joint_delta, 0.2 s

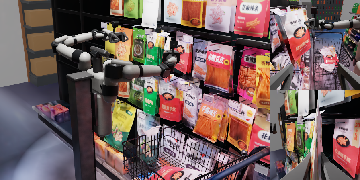R joints -83 119 -72 -124 112 -12 -65, 374 -259 1356, 52 81 26, 85 -53 -6, 14. L joints -104 102 -72 -122 102 11 -76, 301 118 1375, 2 -100 -5, -100 -2 1, 69. Torso joints 599. Base. Camera -879 -1587 1768, 56 75 -34, 80 -60 0

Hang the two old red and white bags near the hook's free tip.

R491503496457492494548486 L500500500500500500500501 B500500499
